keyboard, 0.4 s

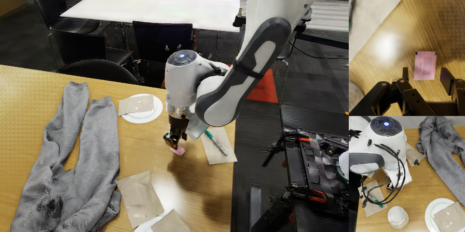R 16 604 443, 1 100 0, -64 0 -77, 50. Camera 646, 0 73 69, 100 1 0

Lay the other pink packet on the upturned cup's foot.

> a5 f18 s2
